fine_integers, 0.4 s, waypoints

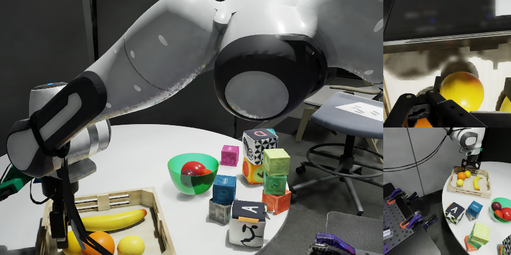R 740 -18 48, 2 1 -100, 48 -88 0, 80. Camera 234 547 570, 32 -88 -35, -94 -34 0
73970,-1766,4767,-30387,-7812,-317,8017

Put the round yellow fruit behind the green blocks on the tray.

72973,-1787,15096,-30432,-7839,50,8673
